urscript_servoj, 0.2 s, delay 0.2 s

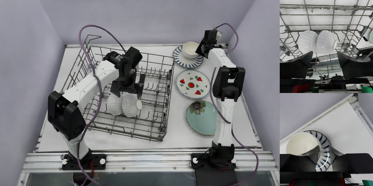R joints -3 146 126 -20 14 23, 651 -365 60, 72 -28 -63, -47 -87 -15, 36. L joints -36 103 96 -72 -1 -26, 277 93 167, 18 -11 -98, -17 -98 8, 88. Camera -111 44 856, 50 0 -87, -1 -100 0
servoj([-0.0497, 2.5412, 2.2013, -0.3577, 0.2506, 0.3965]) # right
rq_move(151) # right
servoj([-0.6210, 1.7916, 1.6822, -1.2548, -0.0227, -0.4606]) # left
rq_move(2) # left

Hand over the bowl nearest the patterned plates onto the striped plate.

servoj([-0.0470, 2.4721, 2.2250, -0.4248, 0.2472, 0.3956]) # right
servoj([-0.6214, 1.7711, 1.6595, -1.2751, 0.0106, -0.4652]) # left
rq_move(0) # left
